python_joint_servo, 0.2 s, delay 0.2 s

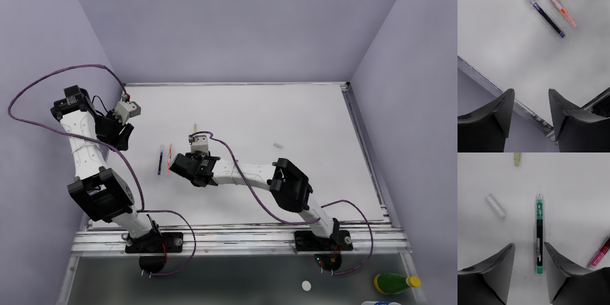R joints 69 128 104 -38 39 54, 262 150 70, 71 11 -70, 11 -99 -4, 37. L joints 26 92 97 -84 26 69, 294 402 219, 34 -31 -89, -70 -71 -2, 44. Camera -167 45 951, 49 -1 -87, -1 -100 0
right.servo_j([1.205, 2.237, 1.823, -0.672, 0.686, 0.937])
right.gripper.move(0.037)
left.servo_j([0.455, 1.605, 1.699, -1.467, 0.448, 1.196])
left.gripper.move(0.044)

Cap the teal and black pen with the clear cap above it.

right.servo_j([1.194, 2.300, 1.761, -0.597, 0.678, 0.923])
right.gripper.move(0.036)
left.gripper.move(0.045)
